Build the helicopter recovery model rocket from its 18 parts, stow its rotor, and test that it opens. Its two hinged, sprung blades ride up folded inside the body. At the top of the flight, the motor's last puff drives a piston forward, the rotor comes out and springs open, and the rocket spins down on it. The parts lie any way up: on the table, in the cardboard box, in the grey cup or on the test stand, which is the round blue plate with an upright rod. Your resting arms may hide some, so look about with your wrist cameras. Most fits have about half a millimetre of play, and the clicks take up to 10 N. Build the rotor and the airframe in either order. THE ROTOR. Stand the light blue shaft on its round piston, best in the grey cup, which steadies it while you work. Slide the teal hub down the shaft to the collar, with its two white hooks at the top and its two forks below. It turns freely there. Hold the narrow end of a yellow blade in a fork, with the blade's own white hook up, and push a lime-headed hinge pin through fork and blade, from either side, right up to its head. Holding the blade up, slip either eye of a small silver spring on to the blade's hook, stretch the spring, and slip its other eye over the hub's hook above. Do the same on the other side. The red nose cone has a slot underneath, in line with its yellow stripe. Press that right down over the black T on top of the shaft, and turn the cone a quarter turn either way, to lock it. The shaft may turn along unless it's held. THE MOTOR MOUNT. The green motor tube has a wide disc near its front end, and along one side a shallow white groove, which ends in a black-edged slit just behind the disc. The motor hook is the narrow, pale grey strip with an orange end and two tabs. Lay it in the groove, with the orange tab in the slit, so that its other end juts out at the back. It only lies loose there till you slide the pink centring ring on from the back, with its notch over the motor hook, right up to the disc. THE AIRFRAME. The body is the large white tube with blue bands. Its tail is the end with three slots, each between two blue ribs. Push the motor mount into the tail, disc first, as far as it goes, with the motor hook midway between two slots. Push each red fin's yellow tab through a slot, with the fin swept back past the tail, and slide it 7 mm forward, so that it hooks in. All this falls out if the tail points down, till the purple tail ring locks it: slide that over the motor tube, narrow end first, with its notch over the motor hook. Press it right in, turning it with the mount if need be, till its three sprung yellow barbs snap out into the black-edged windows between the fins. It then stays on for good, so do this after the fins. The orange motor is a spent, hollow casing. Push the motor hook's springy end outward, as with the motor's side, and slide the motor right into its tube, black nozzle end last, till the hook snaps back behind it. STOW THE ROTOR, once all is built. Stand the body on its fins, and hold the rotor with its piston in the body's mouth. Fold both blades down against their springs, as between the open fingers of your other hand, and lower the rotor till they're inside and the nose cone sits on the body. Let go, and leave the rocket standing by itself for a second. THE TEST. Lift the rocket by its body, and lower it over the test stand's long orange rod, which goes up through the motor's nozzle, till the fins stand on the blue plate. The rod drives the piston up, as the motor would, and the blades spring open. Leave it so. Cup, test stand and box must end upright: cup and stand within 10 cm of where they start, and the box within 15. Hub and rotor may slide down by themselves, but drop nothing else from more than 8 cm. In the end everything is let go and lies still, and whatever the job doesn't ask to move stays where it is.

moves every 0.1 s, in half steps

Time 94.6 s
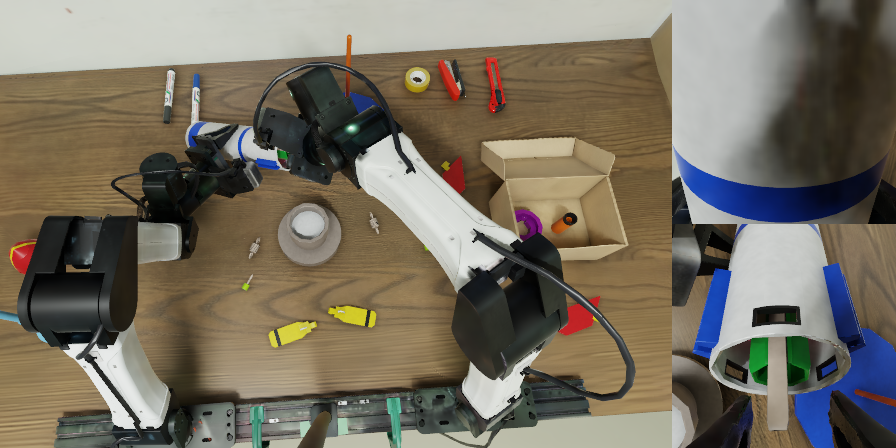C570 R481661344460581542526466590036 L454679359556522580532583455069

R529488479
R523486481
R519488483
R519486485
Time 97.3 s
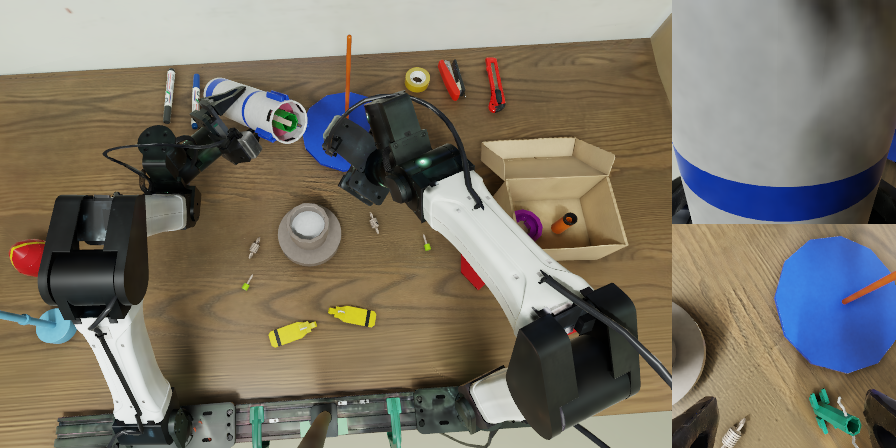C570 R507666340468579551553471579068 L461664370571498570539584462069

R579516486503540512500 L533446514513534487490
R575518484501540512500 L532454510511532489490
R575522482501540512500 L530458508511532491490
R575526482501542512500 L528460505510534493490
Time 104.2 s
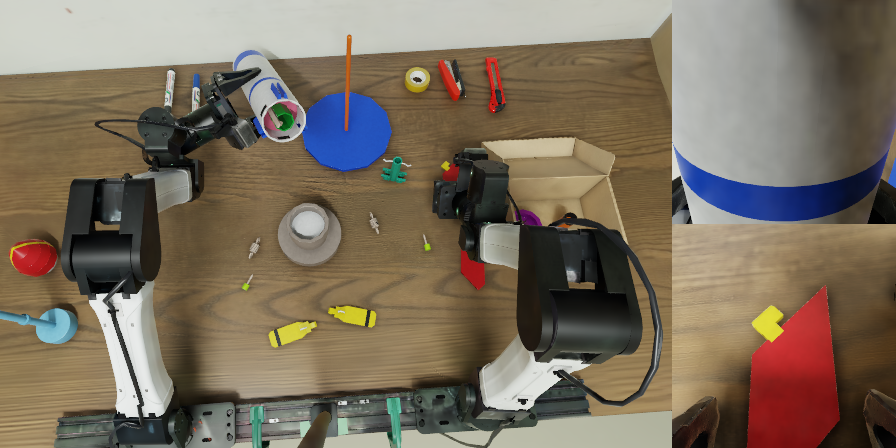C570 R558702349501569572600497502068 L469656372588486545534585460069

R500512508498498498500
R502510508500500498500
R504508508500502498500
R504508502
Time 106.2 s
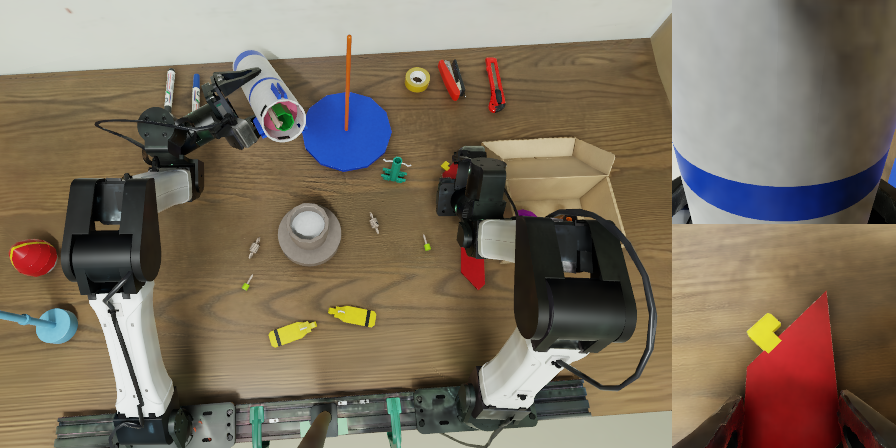C570 R558703351502569572600496501044 L469656372588486545534585460069

R500502498500500500460
hold
R500502496
R500502496
R500504496
R502504496
R502504496
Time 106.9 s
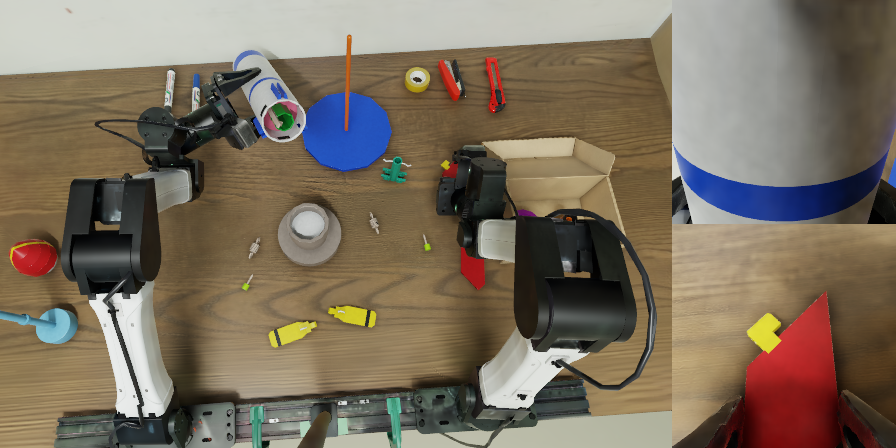C570 R558703351502568573600496501043 L469656372588486545534585460069

R500504496
R500504496
R500504496
R500504496
R500504496
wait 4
R500476500502498502490
R500448504506498502490
R493430514506486508490
R482412531509474516490
R469396548517462523490
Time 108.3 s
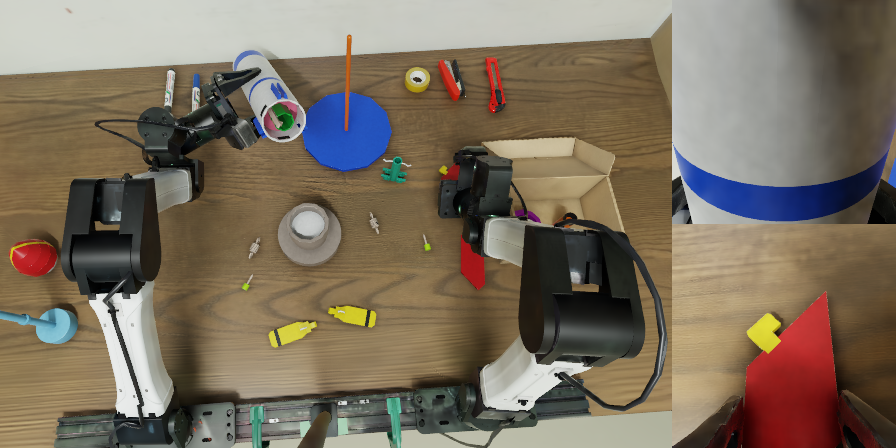C570 R557701349494573568600502506043 L469656372588486545534585460069

R457382560523454527490
R445374553525450529490
R439370547526448531490
R424386534520448533490
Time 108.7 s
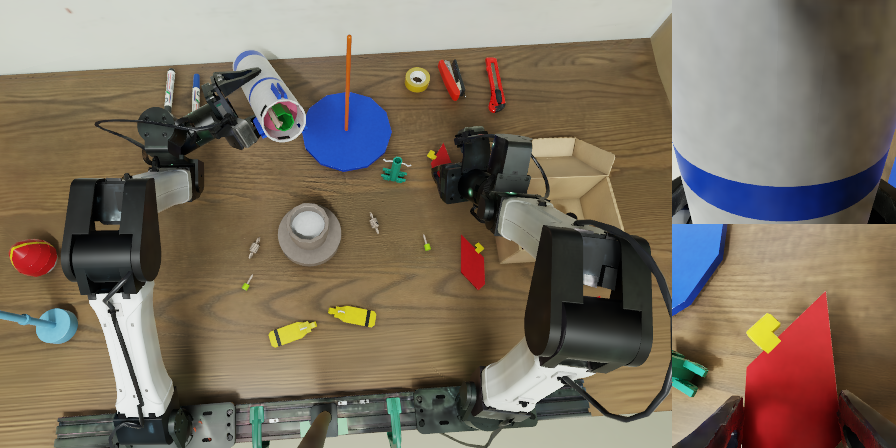C570 R550692353469569565595518526043 L469656372588486545534585460069

R409404525512446533490
R401412519506448532490
R399418517504450532490
R417438514505460524490
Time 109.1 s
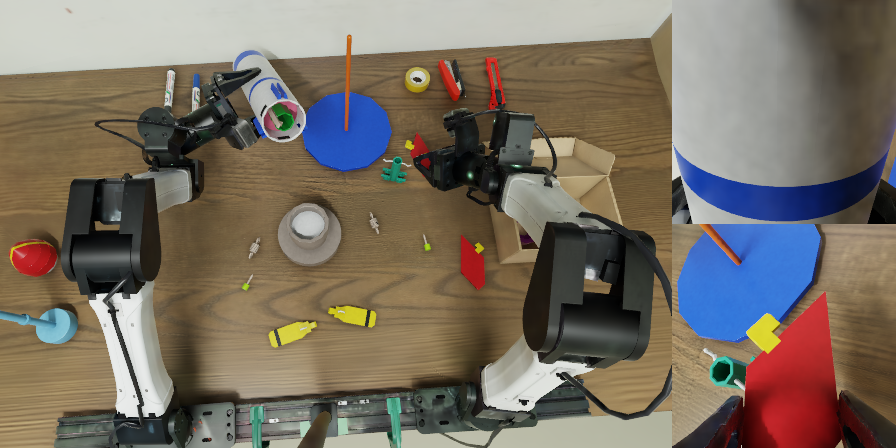C570 R538683354446565554584534543043 L469656372588486545534585460069

R418440506503464524490
R416436500497464526490
R424438504501468524490
R422432504501468526490
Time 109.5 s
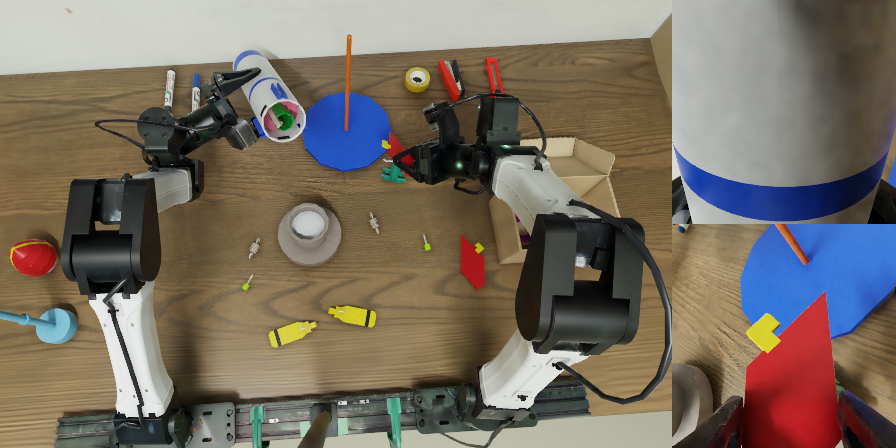C570 R528679352432561541573546551043 L469656372588486545534585460069

R418430496495466528490
R426432498499470526490
R420420494498468530490
R413414483492466534490
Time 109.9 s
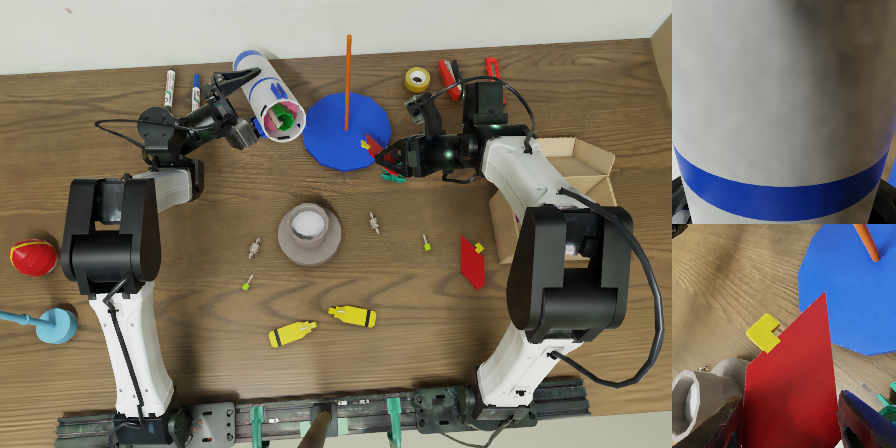C570 R518673349422557525560560553043 L469656372588486545534585460069

R403402479488462539490
R399392477488462543490
R407392481490470540490
R415394486492476536490
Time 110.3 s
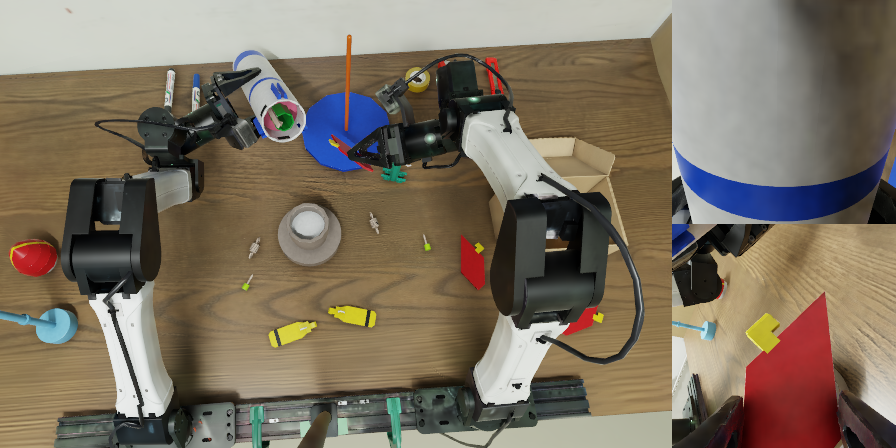C570 R504663345411545506541574553043 L469656372588486545534585460069

R436416493501484524490
R456436502505492514490
R476456505506496508490
R484460507508498508490
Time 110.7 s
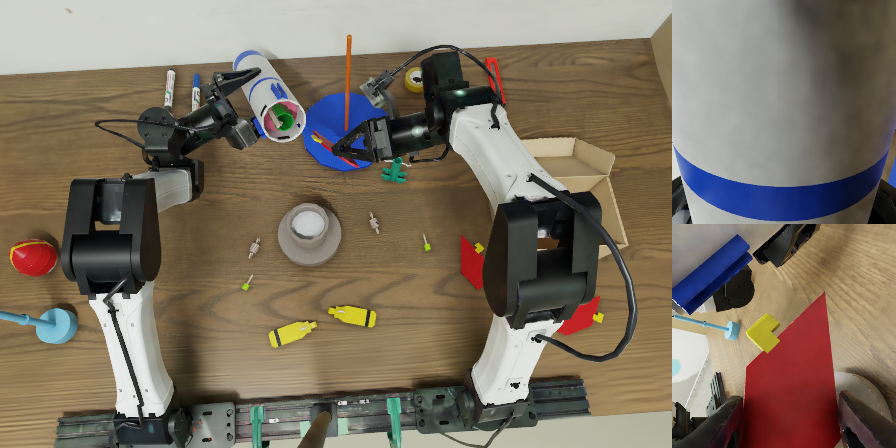C570 R498658344409541502536577553043 L469656372588486545534585460069

R488460507508496506490
R488462503508496506490
R488462503508496506490
R488466503508496506490
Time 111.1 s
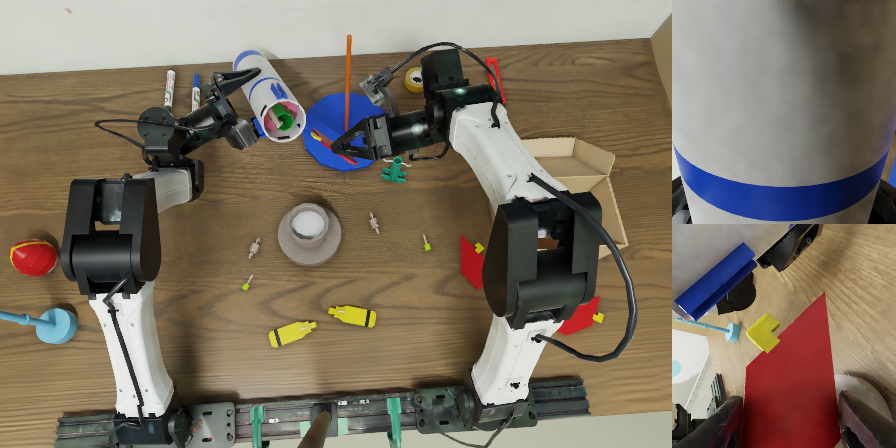C570 R498657345409541502535577553043 L469656372588486545534585460069

R490468503508496506490
R494476502506498506490
R496486498
R498492498
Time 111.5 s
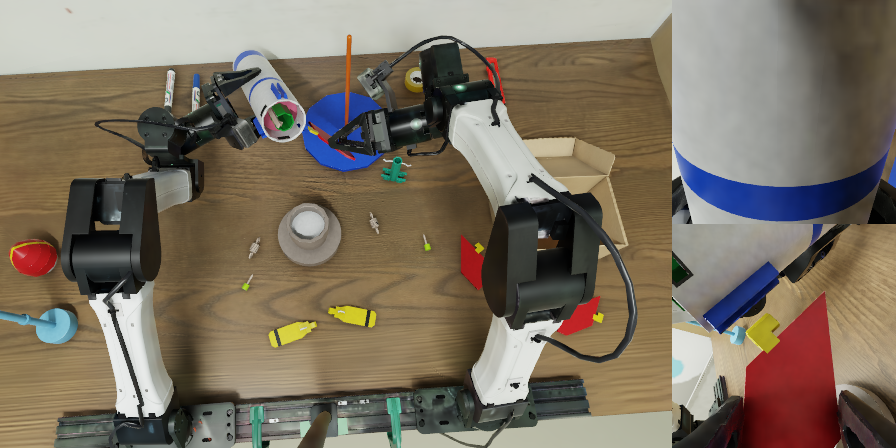C570 R497654346408538502533576556043 L469656372588486545534585460069

R500494496
R500496496
R500496496
R502496498
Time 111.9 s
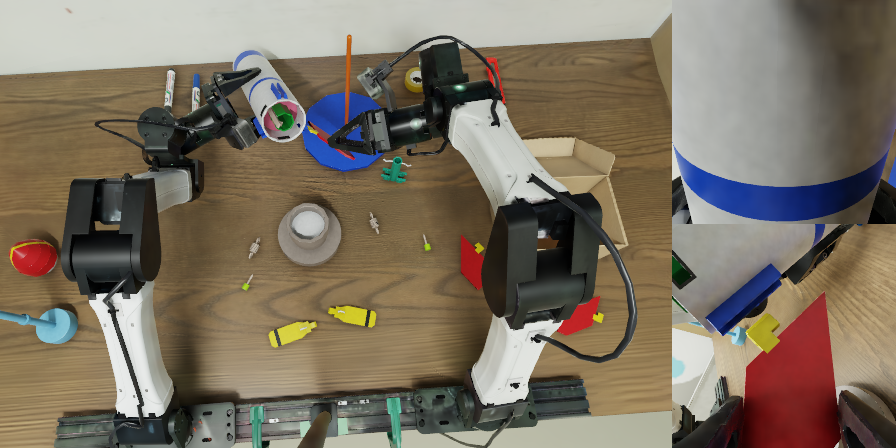C570 R497654346407538502532577556043 L469656372588486545534585460069

R502498496
R502496496
R500498496
R500498496
hold
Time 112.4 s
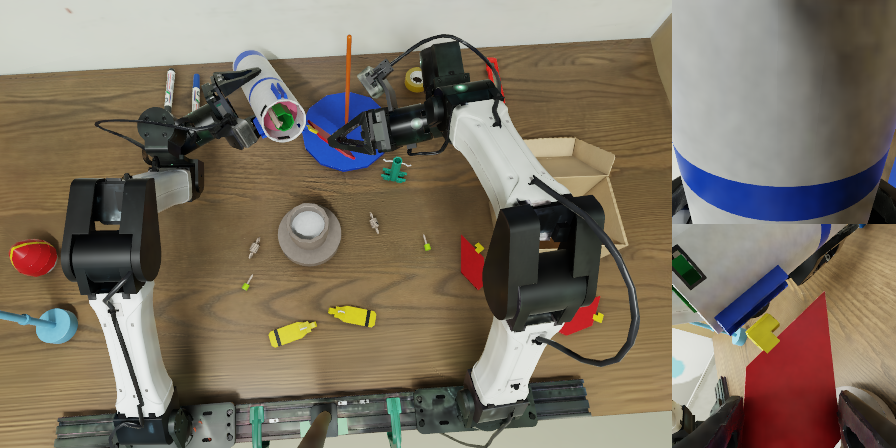C570 R497653345407537503532576556043 L469656372588486545534585460069

R500504498
R500504500
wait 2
R504506504502498504490
R510510507504496508490
R514510509510494509490
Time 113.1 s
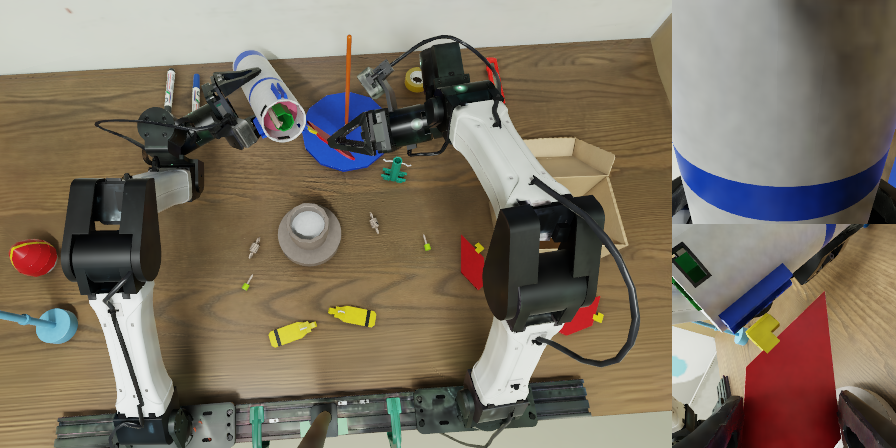C570 R496652345407536502530576557043 L469656372588486545534585460069

R517512511516494509490
R510514509512494507490
R504514508506496504490
R500516508504496502490
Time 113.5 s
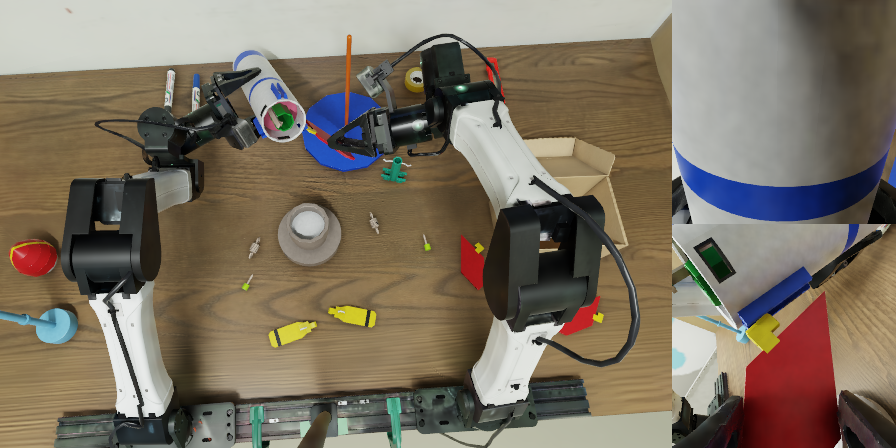C570 R496651344406533501526573563043 L469656372588486545534585460069

R496514506
R494512506502496502490
R496512508
R496512508
R496512508
R496512508
R496512508
R496512508
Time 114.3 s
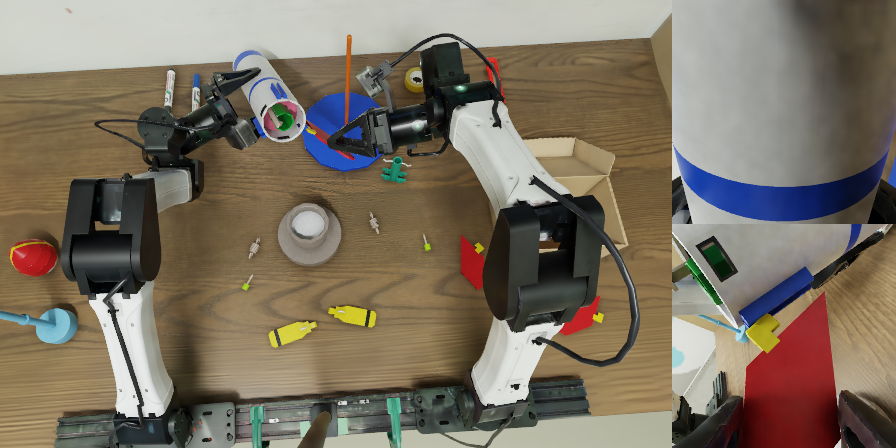C570 R496651344406533500526573564043 L469656372588486545534585460069

R498512508
R500510508
R500504506
hold
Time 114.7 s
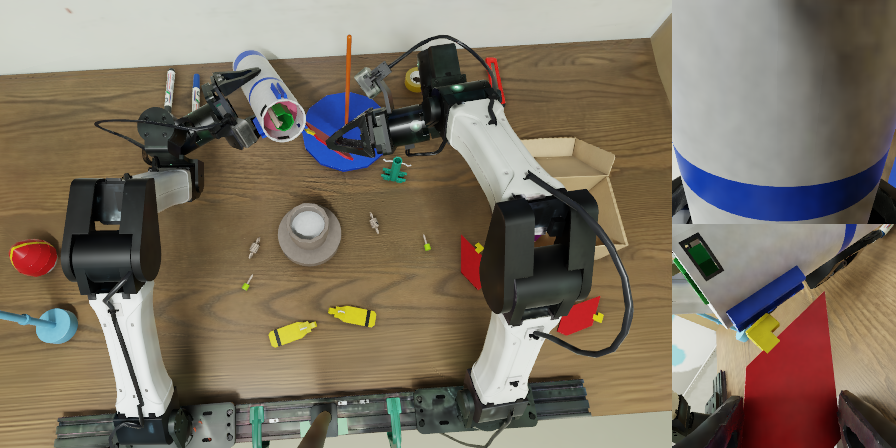C570 R496653345405532499524573564043 L469656372588486545534585460069

hold
hold
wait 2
R502508498496502496490
R502512494494504492490
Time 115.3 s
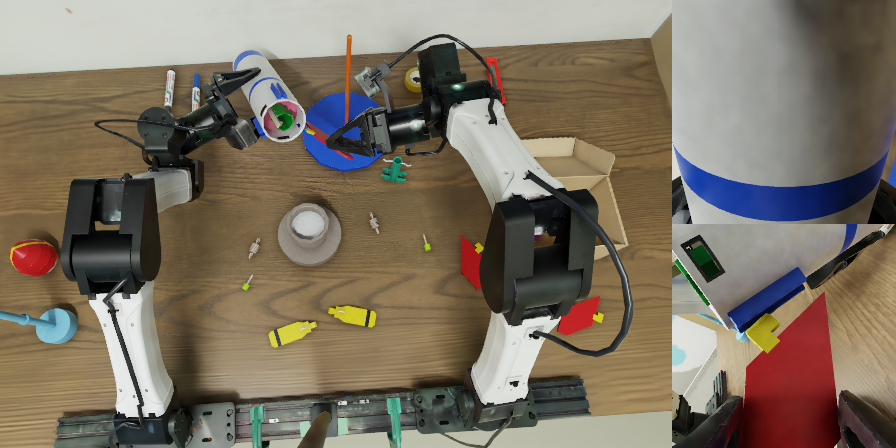C570 R496653345405532499524573564043 L469656372588486545534585460069

R500502500498504494490
R498490504500504494490
R496488504
R496486506
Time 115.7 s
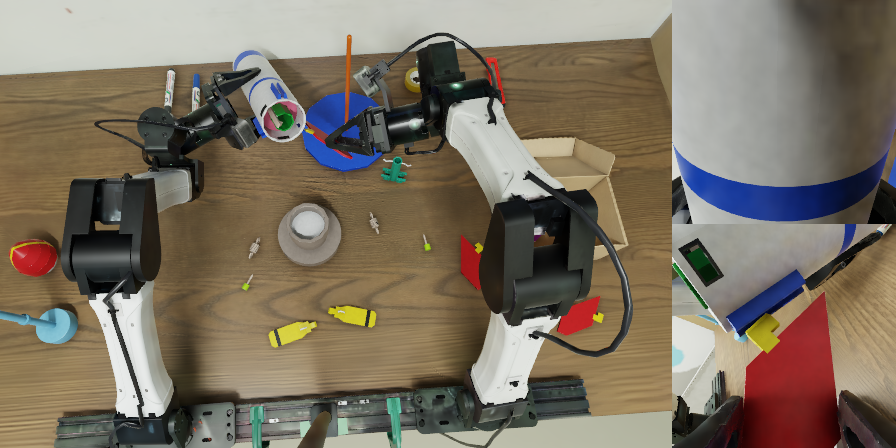C570 R495652345406533500525573564043 L469656372588486545534585460069

R496494500
R496502496
R498506494498502496490
R498504494
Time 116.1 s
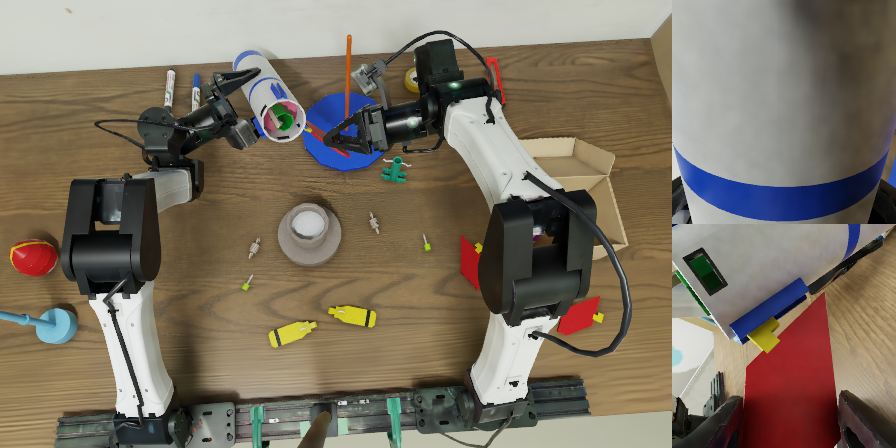C570 R494652346406533500525572565043 L469656372588486545534585460069

R498500498498502498490
hold
hold
hold
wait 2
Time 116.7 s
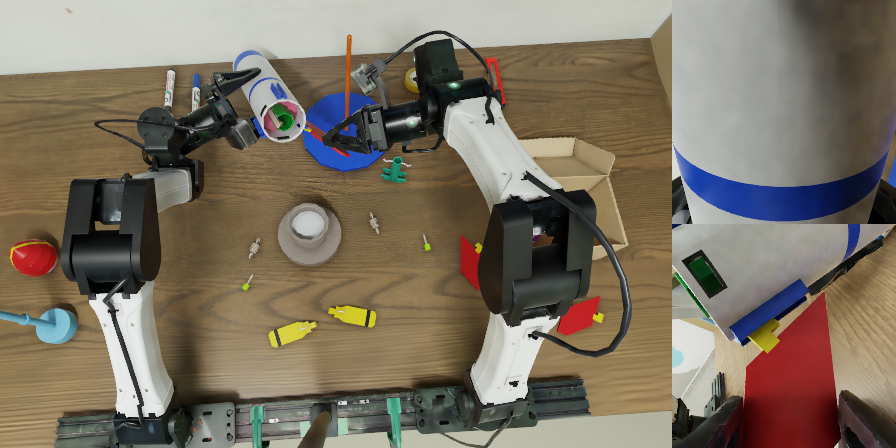C570 R494652346406533500526572564043 L469656371588486545534585460069

hold
R502500496
R502500496
R502500496
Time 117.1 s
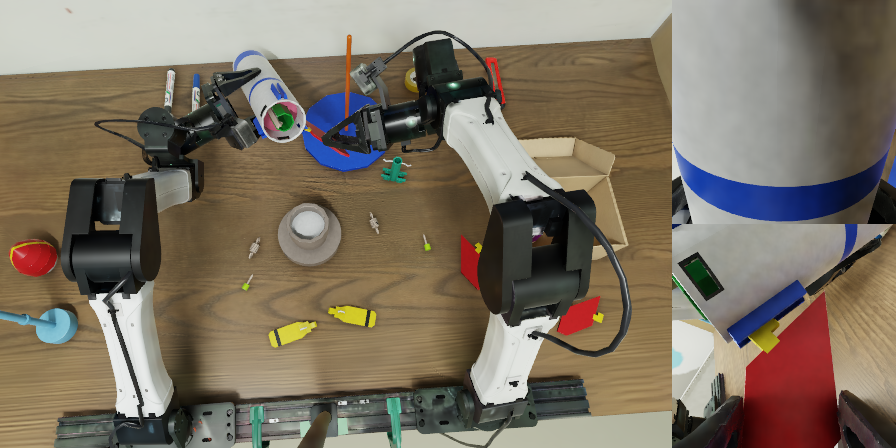C570 R494652346406534500526573563043 L469656371588486545534585460069

R502500496
R502498496
R500498496
R500496498
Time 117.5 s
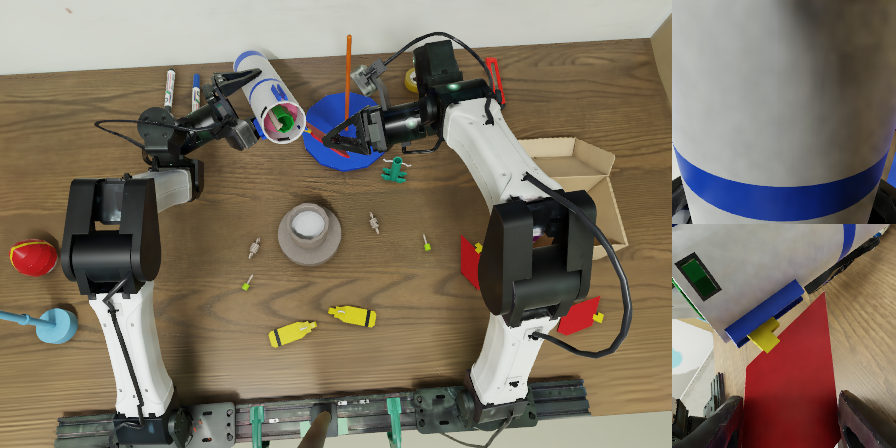C570 R494652346406534500527573563043 L469656371588486544534585460069

R500496498
R500496498
R500496498
R500496498
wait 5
R498510500496498502490
R498522500494496502490
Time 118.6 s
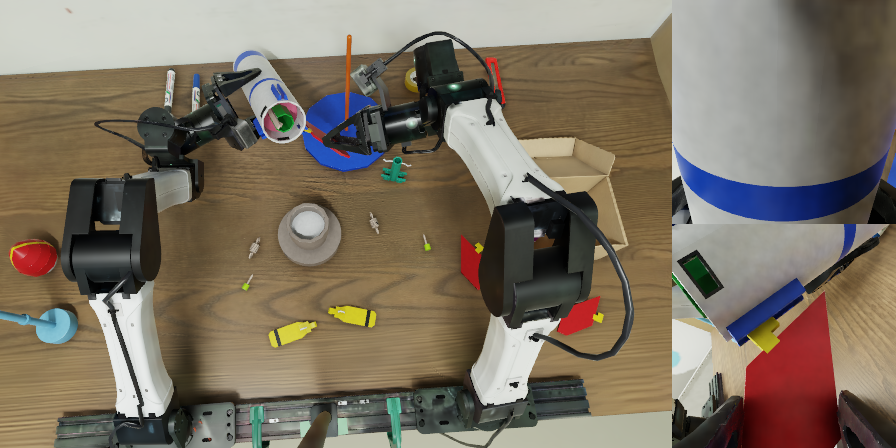C570 R494652346406535501527572564043 L469656371588486545534585460069

R496520502492494502490
R494518504494494504490
R491522516498496502490 L498498504
R489528521496498498490 L498498504
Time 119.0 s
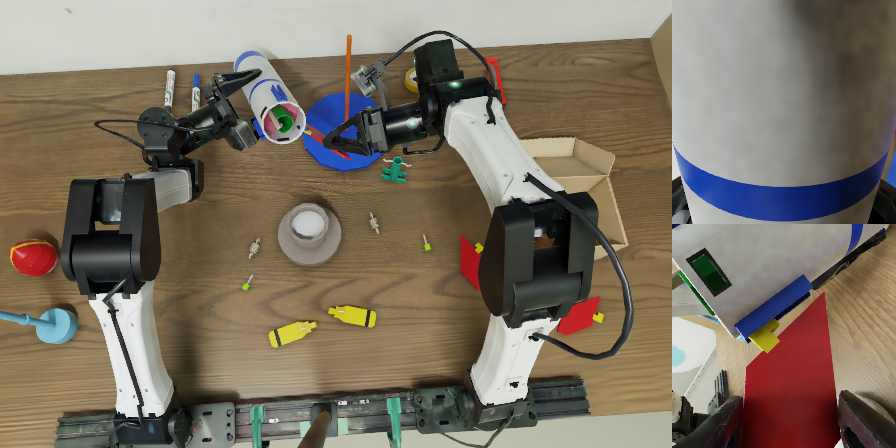C570 R494651345406535499527573562043 L469656371588486545534585460069

R487530521494500498490
R487534519494500496490
R488524507492502494490
R490514497492504492490 L504500498
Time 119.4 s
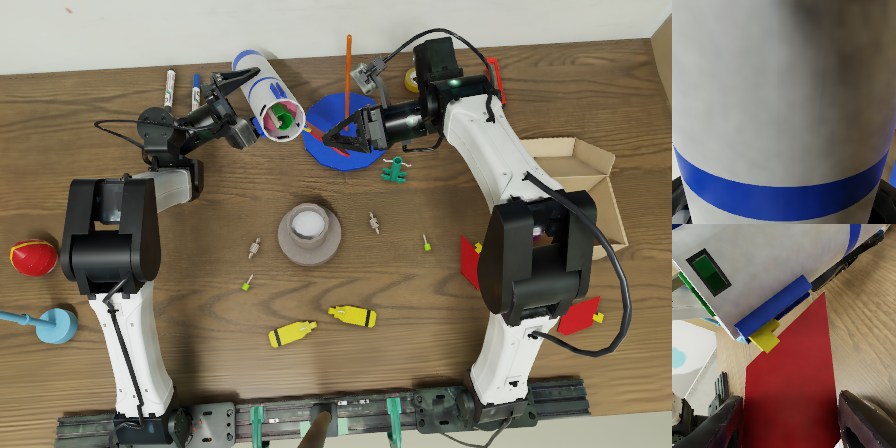C570 R494651346406535499527574562043 L468656372588486546535585460069

R488508497493506490490 L504500498
R488502499495508488490
R488498499495508488490
R488496499495508490490
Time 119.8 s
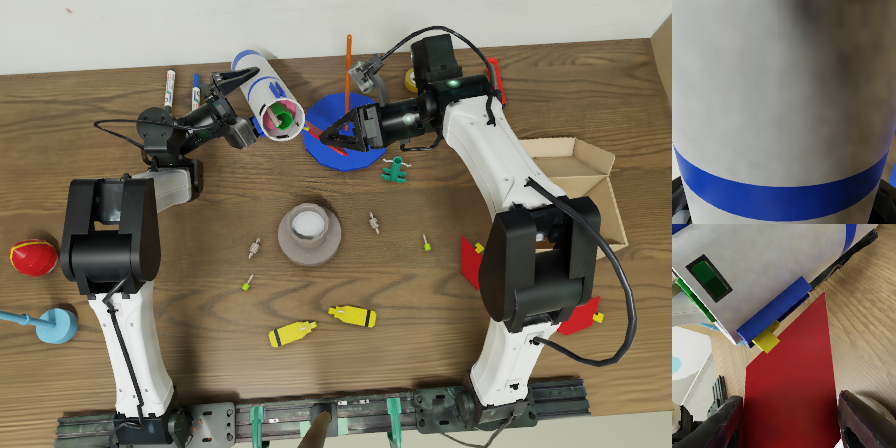C570 R493650346408539502533574559043 L468656372588486546535585460069

R490496499496506492490
R488494501498504494490
R490494501
R490496501
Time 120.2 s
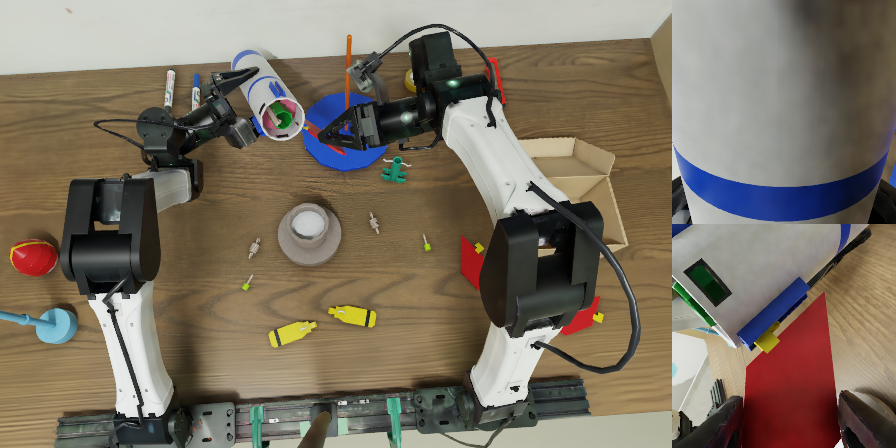C570 R493650346409542504536574557043 L468656372587486546535584460069

R490496501
R490496501
R492496502
R492496502
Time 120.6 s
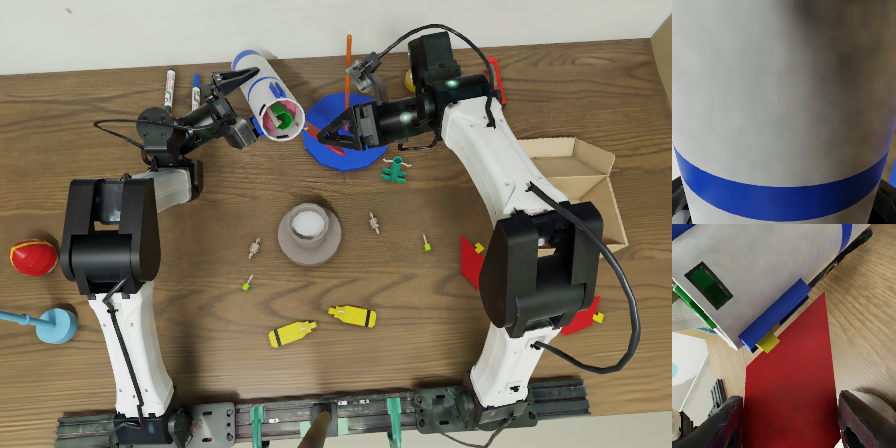C570 R493650345409542504537574556043 L468656372588486546535585460069

R492496502
R494496504
R498496504
R498498504
R498498504
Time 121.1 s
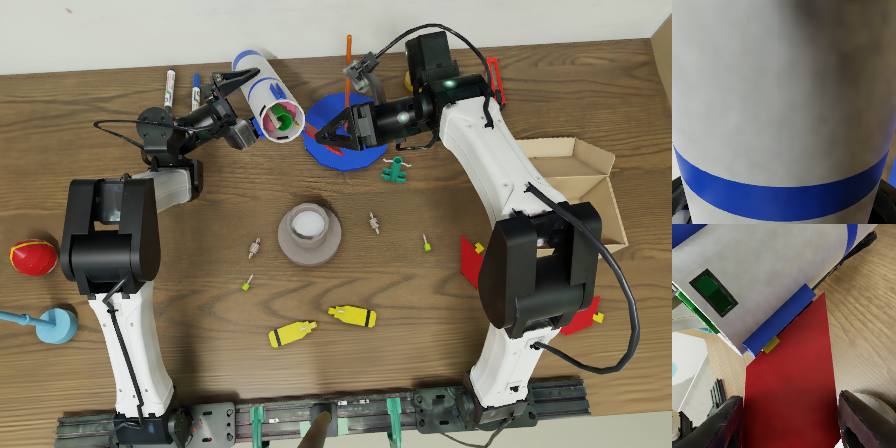C570 R492649345409542504536574557043 L468656372588486545534585460069

hold
hold
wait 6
R496494498500500504490 L502504498
R490486491500498506490 L504506498
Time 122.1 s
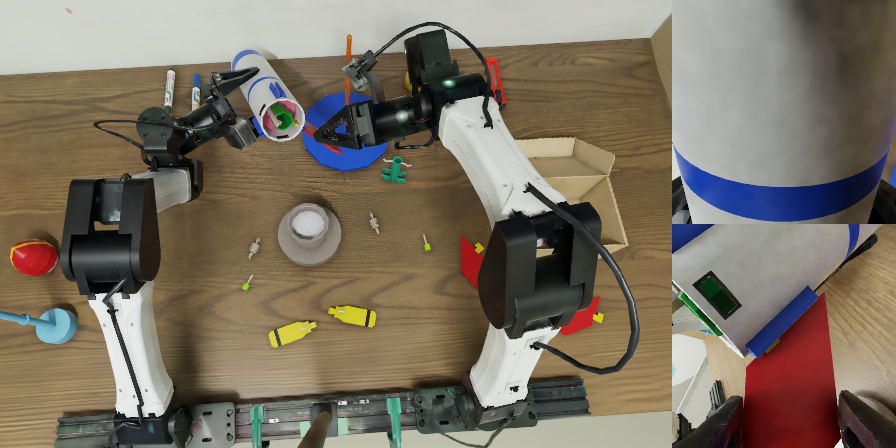C570 R492649346409542504537573557043 L468656372587486546535585460069

R487482487497496510490 L508510494
R483476481499494512490 L513512491500504502490
R481484489502492508490 L515516489502506504490
R478490497506490502490 L519518487502508504490
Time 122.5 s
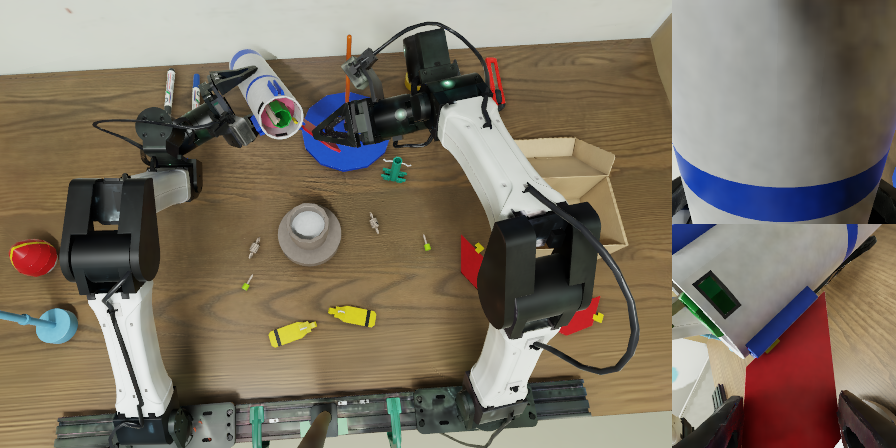C570 R491649346409542505537574556043 L467656372587485547536584460069

R480486491506492504490 L525516483504510506490
R481482485508496506490 L529514479504512506490
R482494495506496506490 L533514474504516506490
R484506501502496502490 L542514468504520508490
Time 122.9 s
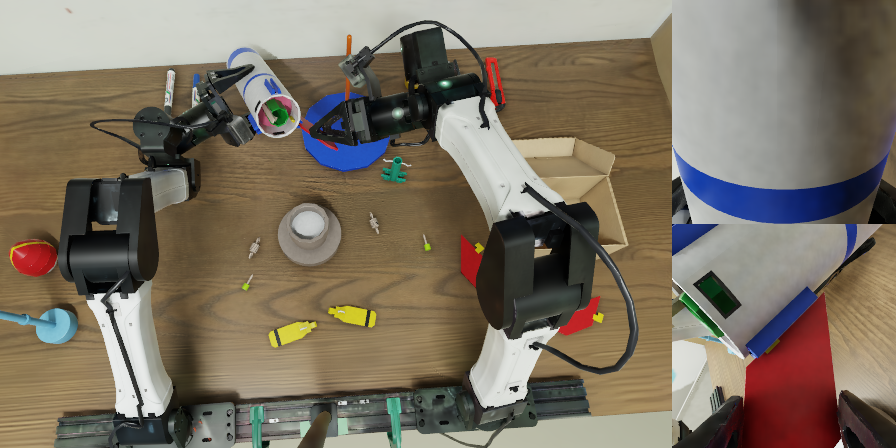C570 R490648347409542506537573557043 L466655373586485548537584461069

R497506510 L550512463504524508490
R509510518500496504490 L552510459504526508490
R499520516500496500490 L552510459504526508490
R487534509498498498490 L554510457506526508490
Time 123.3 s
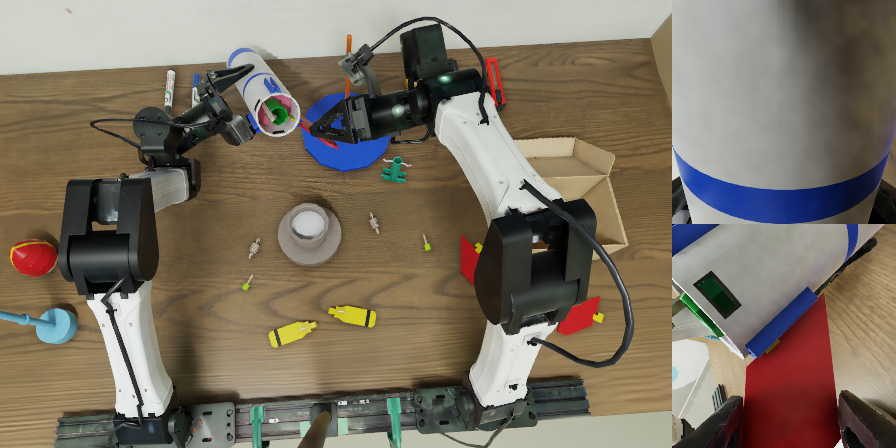C570 R490648347409541504536574557043 L466655373586485549537584460069

R490522503502500496490 L554510457506526508490
R490512495506502496490 L554512457505528510490
R494514502506500498490 L556512457503528510490
R498514506 L558512455503528510490
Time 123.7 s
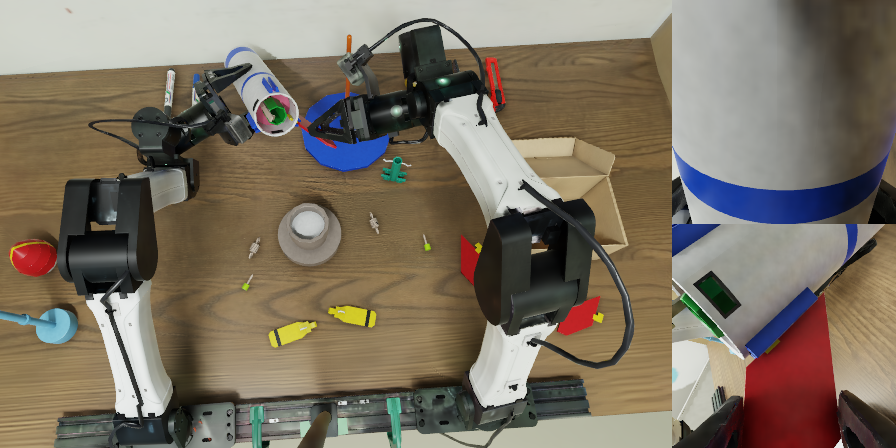C570 R489648348409541505536574557043 L465655373586485549537584461069

R500514506 L560512455504528508490
R500514504502500496490 L560512455504528508490
R502512504 L554512459504526508490
R502512504 L550512463502524508490
R504512504500500498490 L544512468502520506490
R504512504 L538510472502518506490
R506510502 L533510476502514504490
R506510502 L533510476502514504490
R506510502 L529510479500512504490
R506510500 L525510483500512504490
R506508498 L521508485500510504490
R506508498 L517508489500508502490
R506508498 L519508489500508502490
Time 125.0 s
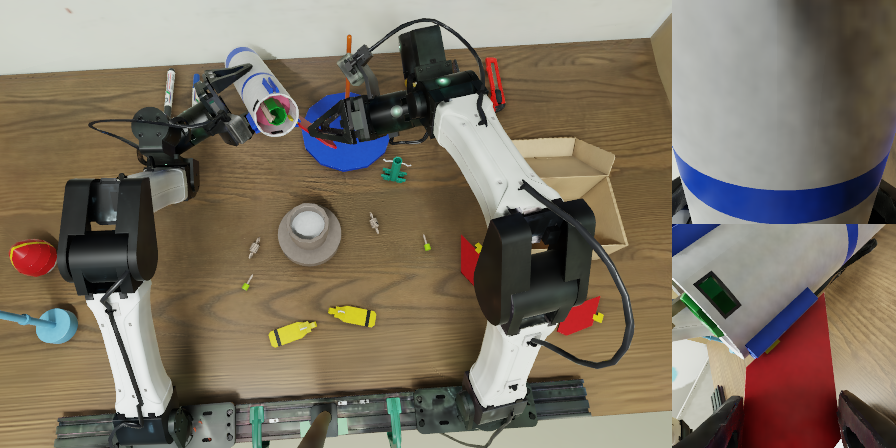C570 R489648348409541505536574558043 L465655373586485549537584461069

R506508498 L519508489500508502490
R506508498 L519508489500508502490
R506508498 L519508489500508502490
R504508498 L519508489500508502490
R504506498 L519508489500508502490
R504506498 L517508489500506502490
R504506500 L517508489500506502490
R504506500 L514506491500506502490
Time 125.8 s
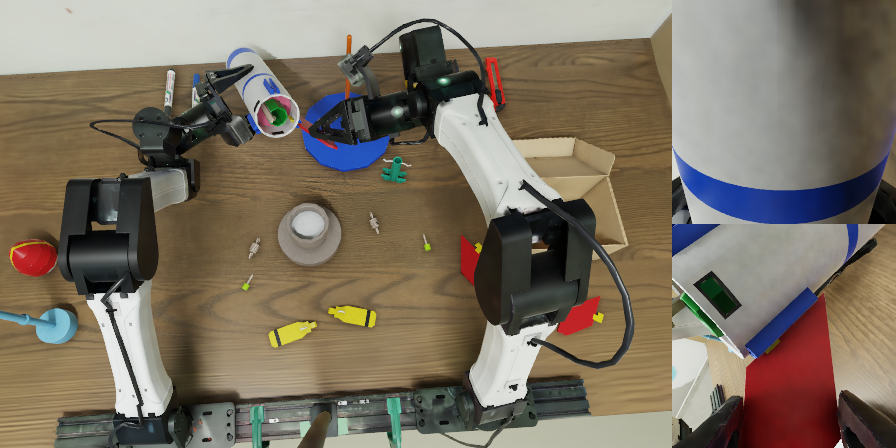C570 R490648347409541504536573558043 L466656373586485549537584461069

R502504500 L513506491500506502490
R502504500 L511504491
L510502493
L508502492
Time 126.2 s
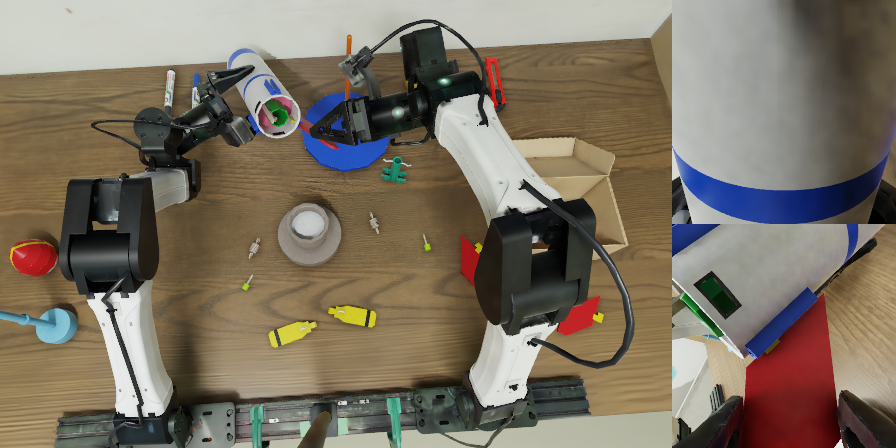C570 R490649347409541504536573557043 L466656373586485549537584461069

L508502492
R501492490 L511508491
R501484482 L511514489498506502490
R501480480502502502490 L515514485500508504490
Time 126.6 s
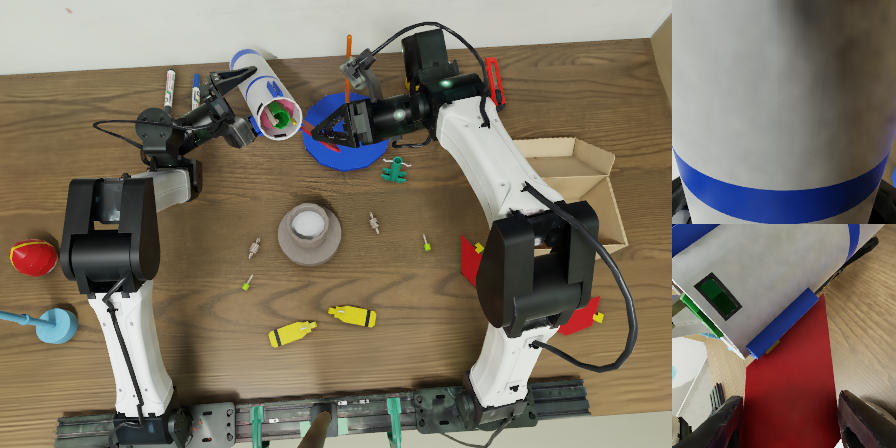C570 R491649346409542505537573557043 L467656372587485547535585460069

R497476482 L517512483500508504490
R495472484504502506490 L517512485500506504490
R493468484506500506490 L519516485500506504490
R491468484504500506490 L517514487
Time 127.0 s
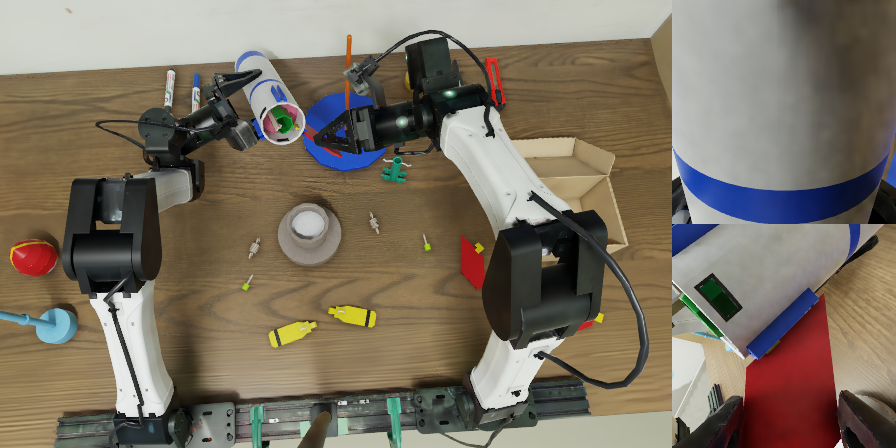C570 R492650344410542507538573556043 L469657371589486544533585459069

R491466484506500506490 L513514489
R491466484506500508490 L509514490
R491466484506500508490 L508514492
R491466484506500508490 L506512494
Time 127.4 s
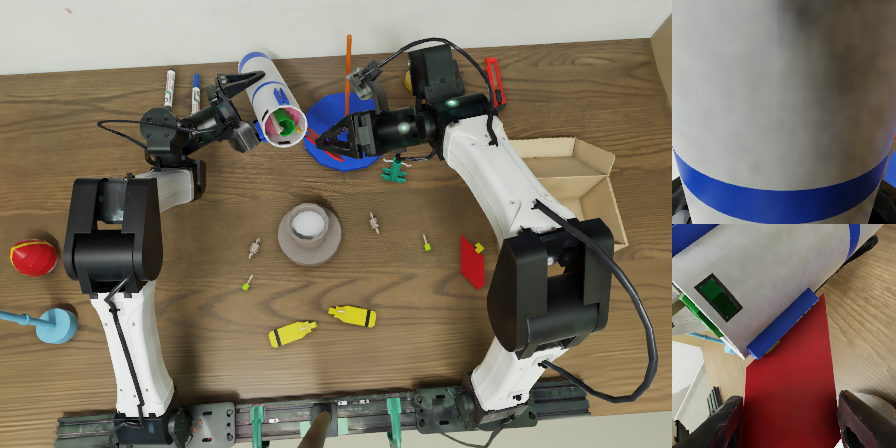C570 R492650343410542509539573556043 L470657370590486542532585459069

R491466484504498508490 L504512496
R491464482504498506490 L502512498
R491464482506498508490 L500512498
R477462473505494510490 L498512500
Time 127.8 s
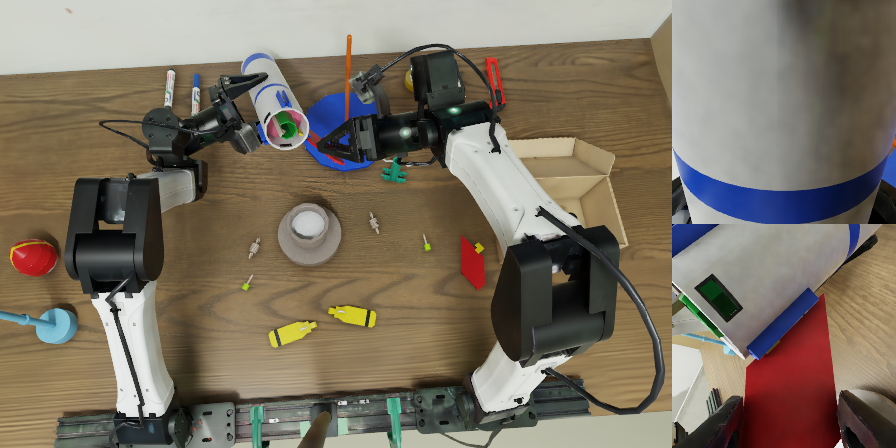C570 R493650342410542511540573555043 L471657369591487540531586459069

R462456466503488512490 L496510500
R459460480506488508490 L496510502
R458462494510486505490 L494506504
R461462488510490505490 L500502498502498500490
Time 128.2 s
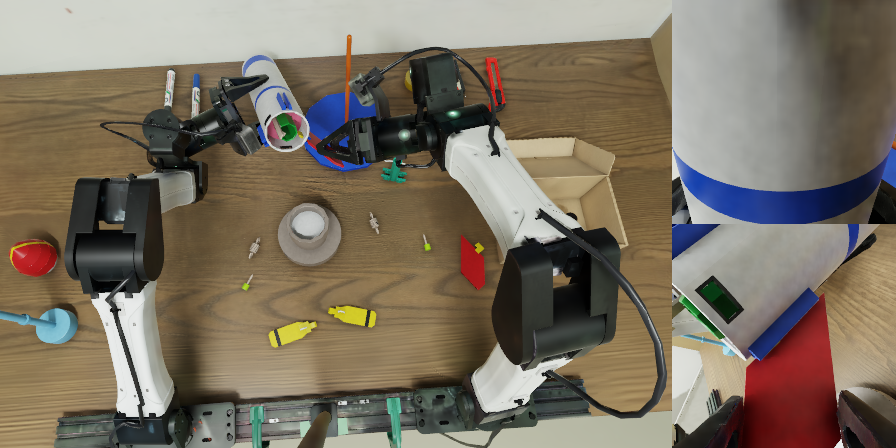C570 R493651341410543511542573554043 L471658369591487540531586458069

R465460484512494507490 L506500492502502500490
R465472488510494507490 L511498489502506502490
R468486492506496502490 L519500481500510502490
R480486509504494502490 L525498477500514502490
